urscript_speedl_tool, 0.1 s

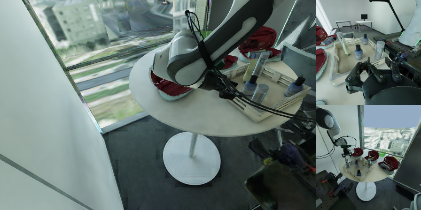R 283 396 462, 92 40 -2, -2 -1 -100, 60. Camera 500, -5 70 71, 100 8 0

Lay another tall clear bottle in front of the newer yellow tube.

speedl(in_tool([-0.014, 0.020, 0.021, -0.04, 0.05, -0.04]), a=5)
rq_move(82)
